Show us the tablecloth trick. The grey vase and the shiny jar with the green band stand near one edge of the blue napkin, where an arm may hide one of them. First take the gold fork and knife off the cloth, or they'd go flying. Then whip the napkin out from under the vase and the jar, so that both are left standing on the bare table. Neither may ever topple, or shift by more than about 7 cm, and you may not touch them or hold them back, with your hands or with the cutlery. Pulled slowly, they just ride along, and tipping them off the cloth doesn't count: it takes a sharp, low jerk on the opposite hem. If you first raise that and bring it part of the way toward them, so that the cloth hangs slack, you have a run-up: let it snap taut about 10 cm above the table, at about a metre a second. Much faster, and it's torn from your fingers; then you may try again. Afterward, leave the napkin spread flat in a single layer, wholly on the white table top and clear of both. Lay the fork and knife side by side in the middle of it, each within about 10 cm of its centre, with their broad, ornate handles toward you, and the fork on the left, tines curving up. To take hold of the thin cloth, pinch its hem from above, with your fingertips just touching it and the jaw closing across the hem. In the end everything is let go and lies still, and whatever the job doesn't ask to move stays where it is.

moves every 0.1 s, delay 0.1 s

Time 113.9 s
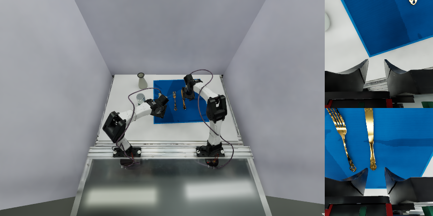C560 R553726401498595531600500504044 L493717361511591541596501471043

R511482470507495501500
R510476475509495502500
R510478474509495502500
R514485464507495501500
R512486468506495501500
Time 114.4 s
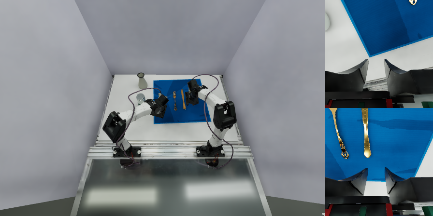C560 R558722388497594535600500508044 L493717361511591541596501471043

R510486475506496501500
R508488480506496501500
R509492479504496500500
R508493479504496500500
R507493483504497501500
